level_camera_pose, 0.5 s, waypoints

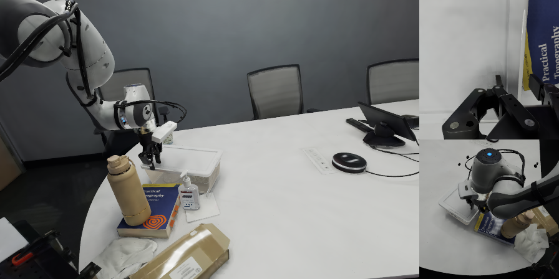R -286 505 796, 1 100 2, -34 3 -94, 44. Camera 634, -5 46 89, 99 10 0
R428626449501600502466503406044

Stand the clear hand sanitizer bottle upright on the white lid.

R440601437499600500422500437066
